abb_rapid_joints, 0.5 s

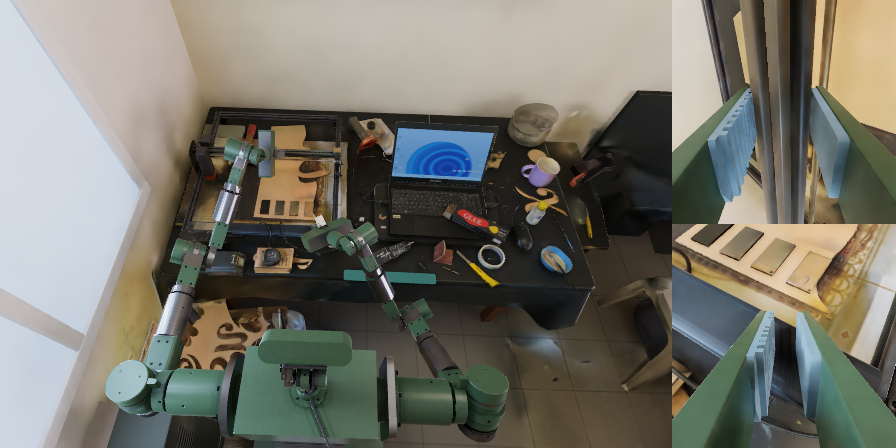R joints 145 -103 -116 -89 14 95 9, 566 29 99, 63 37 -68, 50 -86 0, 13. L joints 5 91 114 42 -15 -79 -106, 838 202 168, 71 0 -71, -71 0 -71, 29. Camera -133 -45 1214, 54 0 -84, 3 -100 2
T_ROB_R: MoveAbsJ [145.5,-102.8,-116.5,-89.1,13.7,95.5,9.2], vmax, fine, tool0;
T_ROB_R: g_MoveTo 12.9;
T_ROB_L: MoveAbsJ [5.4,90.5,114.2,41.5,-15.2,-79.2,-106.5], vmax, fine, tool0;
T_ROB_L: g_MoveTo 29.1;

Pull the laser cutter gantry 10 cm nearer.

T_ROB_R: MoveAbsJ [146.2,-103.2,-116.2,-88.2,13.7,96.8,9.3], vmax, fine, tool0;
T_ROB_R: g_MoveTo 12.5;
T_ROB_L: MoveAbsJ [9.1,89.0,114.2,51.7,-15.0,-85.1,-108.1], vmax, fine, tool0;
T_ROB_L: g_MoveTo 14.4;
